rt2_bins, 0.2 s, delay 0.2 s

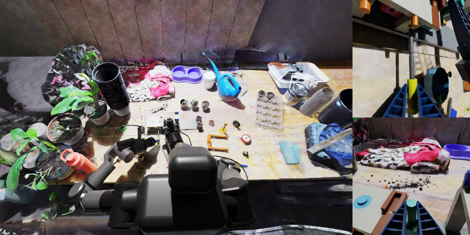R 522 69 83, 92 30 -26, 31 -95 2, 14. L 393 128 40, 51 -60 -62, 1 -71 70, 14. Camera -89 27 1154, 51 -2 -86, -3 -100 1

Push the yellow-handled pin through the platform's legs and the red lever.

0 128 128 129 128 128 128 255 129 128 129 128 128 128 255
